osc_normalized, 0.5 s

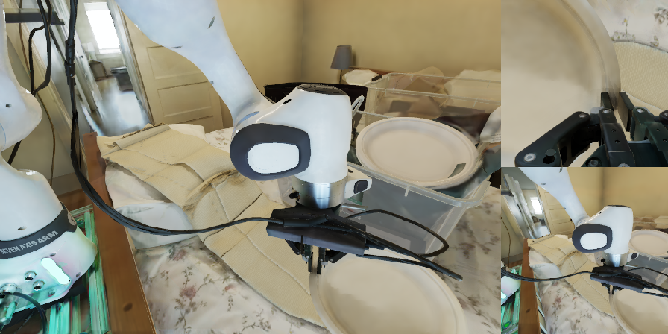R 456 -338 133, 1 -10 -100, -58 81 -8, 13. Camera 187 -546 560, 45 73 -52, 84 -54 -4

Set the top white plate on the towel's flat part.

[0.025, 0.004, -0.155, -0.003, 0.007, 0.001, 1.00]
